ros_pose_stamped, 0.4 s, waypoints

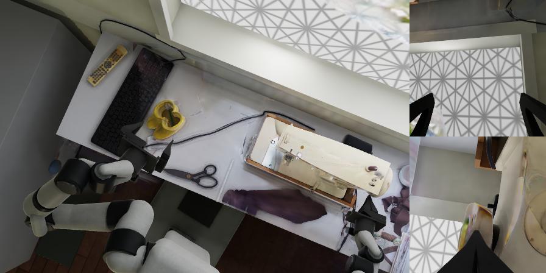R 465 -423 203, 87 8 -48, -17 98 -14, 0. L 275 245 449, 78 -1 -62, 1 100 0, 89. Camera 266 96 1349, 8 4 -100, 52 -85 1
right_pose: {position: {x: 0.4654, y: -0.4233, z: 0.2031}, orientation: {x: -0.110, y: 0.854, z: -0.017, w: 0.507}}
right_gripper: {position: 0.0000}
left_pose: {position: {x: 0.2749, y: 0.2454, z: 0.4488}, orientation: {x: 0.004, y: 0.901, z: -0.003, w: 0.433}}
left_gripper: {position: 0.0894}

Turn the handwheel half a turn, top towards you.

right_pose: {position: {x: 0.4887, y: -0.4230, z: 0.1751}, orientation: {x: -0.105, y: 0.821, z: -0.025, w: 0.561}}
left_gripper: {position: 0.0893}
